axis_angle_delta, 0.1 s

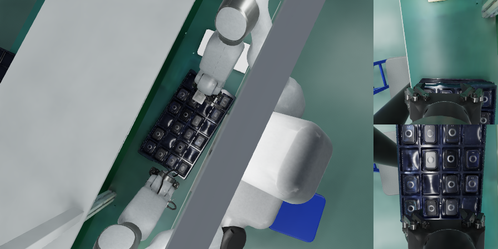R 230 -227 150, -2 -5 -100, 99 -10 -2, 88. L 236 181 150, 0 -1 -100, 99 -12 1, 89. Camera 208 25 1480, 3 -6 -100, -90 -43 0

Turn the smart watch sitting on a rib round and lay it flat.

right position: 0.1 -3.6 0.3; rotation: 0.69 -0.13 -0.71 1.1; gripper: 8.9
left rotation: 0.62 -0.42 -0.66 0.1; gripper: 8.9
